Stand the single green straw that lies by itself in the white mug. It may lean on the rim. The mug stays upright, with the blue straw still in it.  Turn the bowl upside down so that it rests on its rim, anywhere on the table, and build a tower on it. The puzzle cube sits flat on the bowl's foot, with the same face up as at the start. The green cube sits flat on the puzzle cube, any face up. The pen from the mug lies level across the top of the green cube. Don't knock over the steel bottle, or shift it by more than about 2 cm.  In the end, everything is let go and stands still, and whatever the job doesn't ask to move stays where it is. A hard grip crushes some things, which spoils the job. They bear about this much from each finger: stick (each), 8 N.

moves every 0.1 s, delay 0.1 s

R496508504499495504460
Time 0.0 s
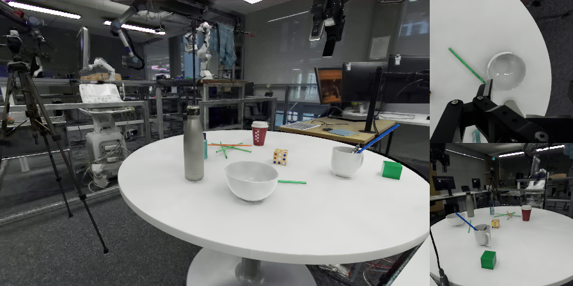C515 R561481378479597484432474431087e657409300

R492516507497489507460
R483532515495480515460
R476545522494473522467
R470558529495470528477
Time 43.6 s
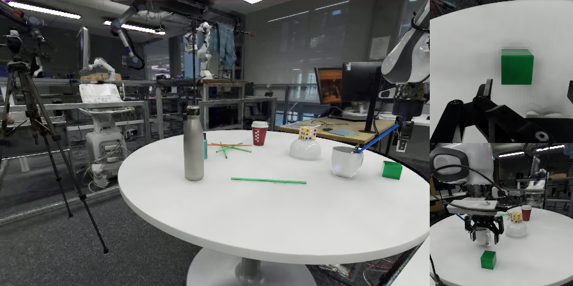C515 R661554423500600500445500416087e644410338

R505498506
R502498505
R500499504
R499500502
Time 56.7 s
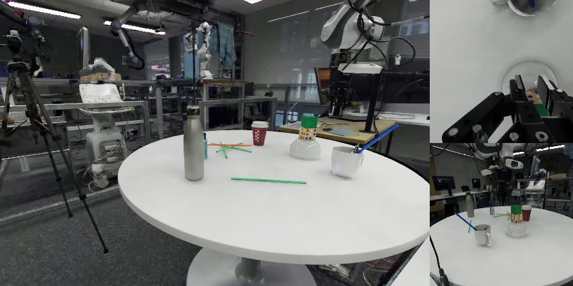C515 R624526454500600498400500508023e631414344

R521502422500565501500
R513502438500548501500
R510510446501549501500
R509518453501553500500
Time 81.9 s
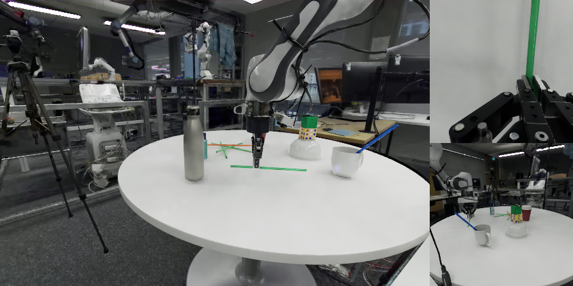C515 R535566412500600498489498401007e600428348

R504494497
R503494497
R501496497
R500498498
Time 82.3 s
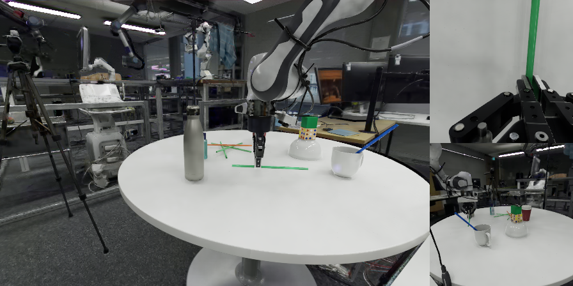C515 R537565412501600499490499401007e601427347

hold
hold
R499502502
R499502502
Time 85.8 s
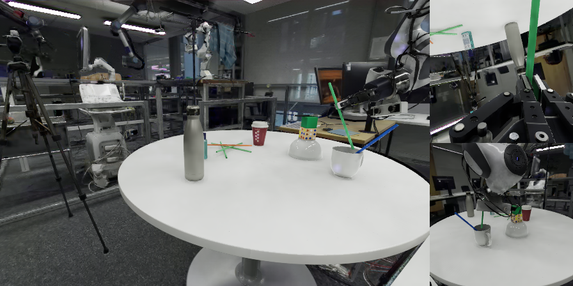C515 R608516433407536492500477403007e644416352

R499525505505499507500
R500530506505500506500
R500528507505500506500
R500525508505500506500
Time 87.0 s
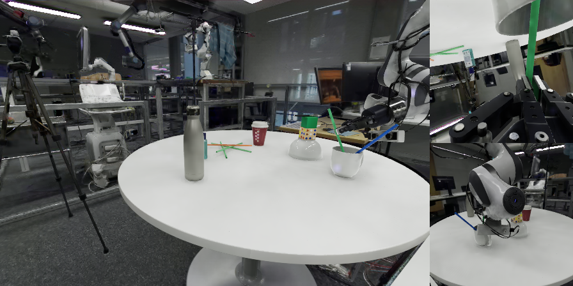C515 R609537431407535491501477403007e642424365

R498492512505500505500
R497492512505500505500
R498493510504500505500
R499495506503500504500
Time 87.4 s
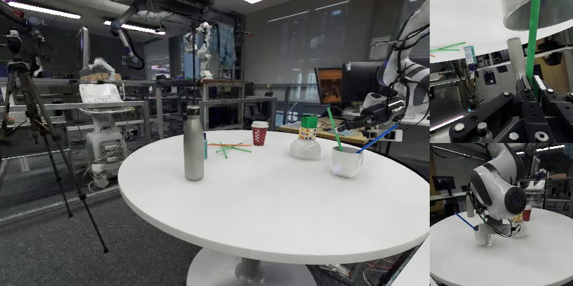C515 R609536433406533492501480402007e642425366

R500498503502500503500
hold
hold
hold
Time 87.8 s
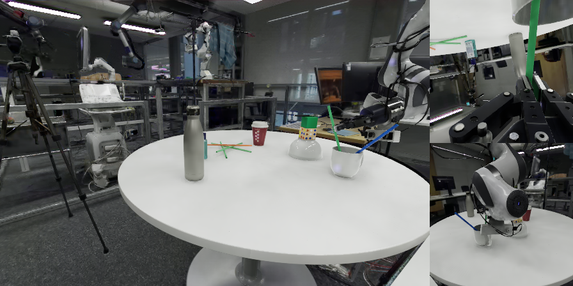C515 R609536434405530493502482402007e643426367

hold
hold
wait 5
R500499499500500499528
R500499499500500499528
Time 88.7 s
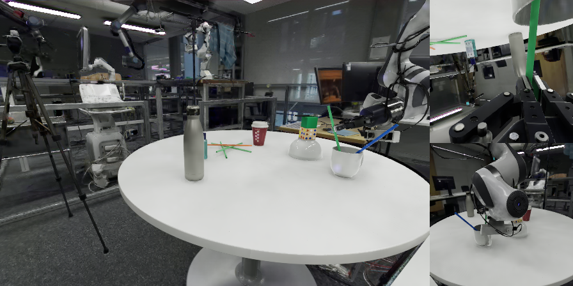C515 R609536434405530493502482402009e643426367

R500499499500500499526
R500499499500500499516
R499499499500500499507
hold
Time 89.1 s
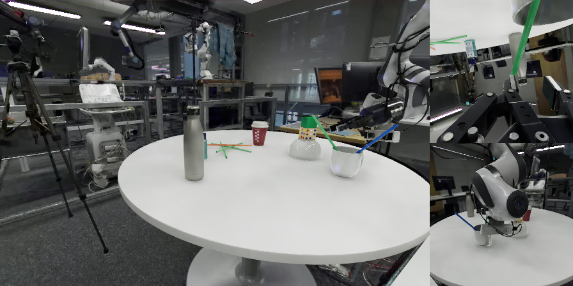C515 R609535434405530493502482402036e643426367

hold
hold
hold
R500501498
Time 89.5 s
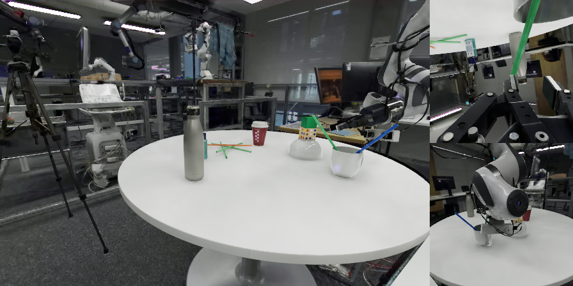C515 R608535434405530493502483401036e643426367

R501502498
R501502498
R501502499
R501501499
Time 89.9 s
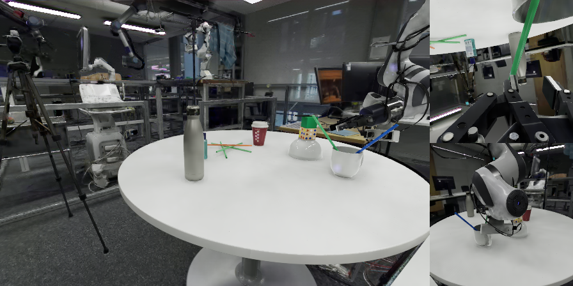C515 R608535434405531493502483402036e643425366

R511497501
R520493501
R530484502
R537475504
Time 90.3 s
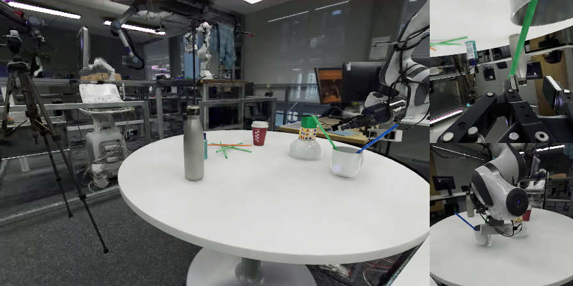C515 R612535434406533494501483402036e644424365

R535459504
R532446504499499503500
R524443503499499503500
R518444502499498503500
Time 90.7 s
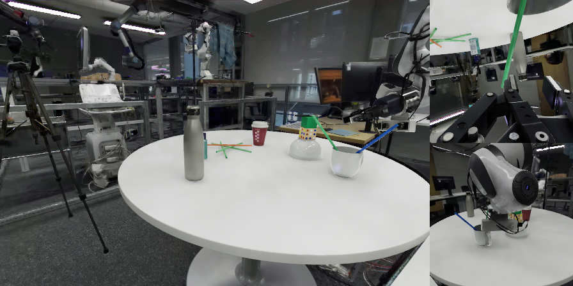C515 R622524435406533495499483402036e647421361

R512455500499498503500
R509466499499498503500
R506480499499498502500
R504489499499498502500
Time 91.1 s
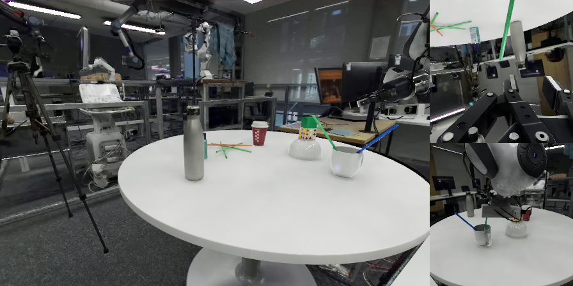C515 R624512436406533495499483401036e648418355

R503495499498497502500
R503497499498497503500
R503497499499498503500
R503497500499498503500
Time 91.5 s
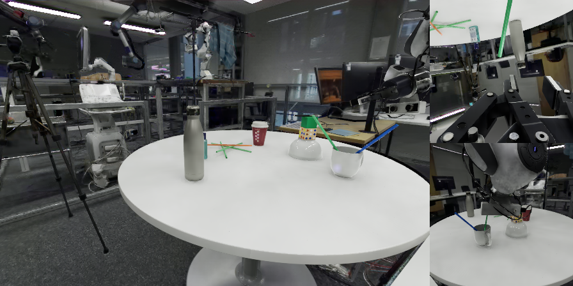C515 R624512435406533495499483401036e648417354

R504498501
R503500502
R501502502
R500503502
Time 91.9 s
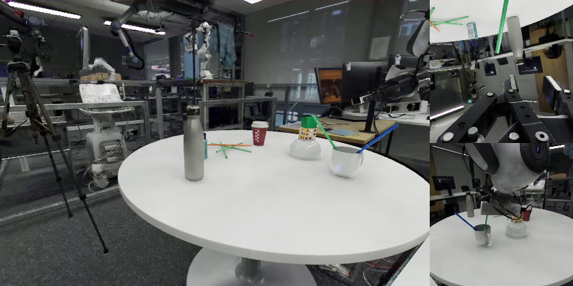C515 R626510435405531494501482402036e649418355

R499503501
hold
hold
hold
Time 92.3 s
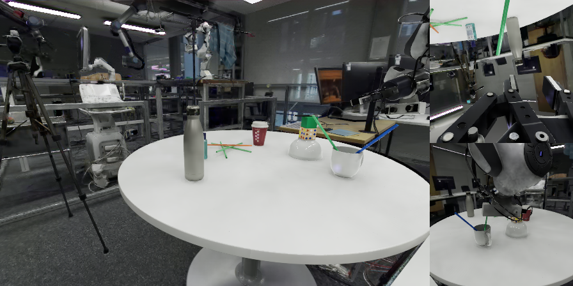C515 R625512435405531493501482402036e649418356

hold
hold
hold
hold
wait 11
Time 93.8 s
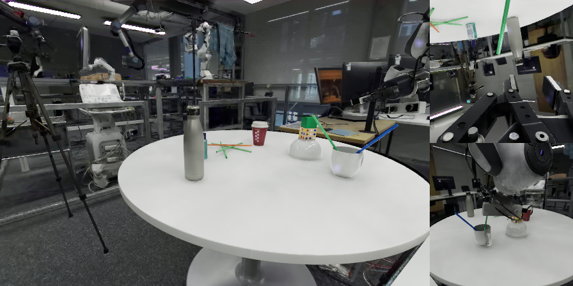C515 R625511436405531493501482402036e649418356

hold
hold
hold
hold
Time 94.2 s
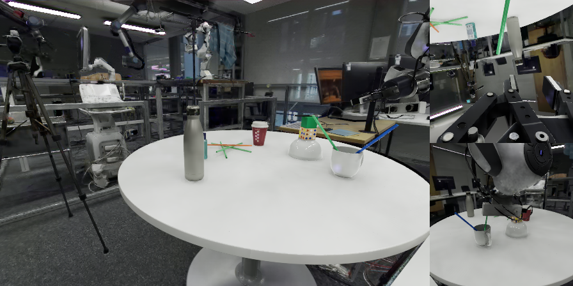C515 R625511435405530493501482402036e649418356

done
